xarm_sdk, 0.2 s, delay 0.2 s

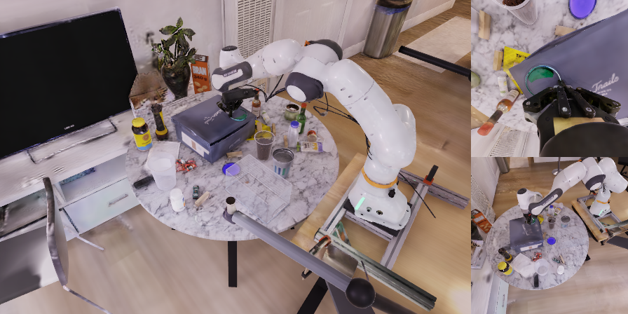R 721 -48 141, 0 0 -100, 51 86 0, 3. Camera -80 898 1074, 45 -55 -70, -78 -63 0
arm.set_servo_cartesian([721.4, -47.6, 141.1, 179.9, 0.2, 149.1])
arm.set_gripper_position(28)

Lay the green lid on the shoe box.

arm.set_servo_cartesian([720.0, -47.0, 141.1, 180.0, -0.2, 149.1])
arm.set_gripper_position(0)
